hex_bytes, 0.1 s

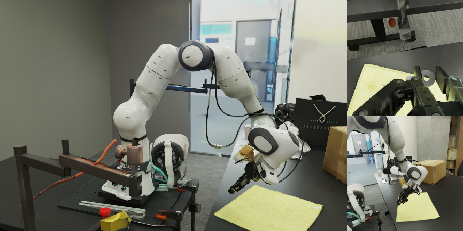R 251 552 1070, -55 76 34, 50 -3 86, 24. Camera 613, 0 21 98, 100 0 0

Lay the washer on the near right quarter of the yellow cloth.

7A97DF7F0800800800FFF
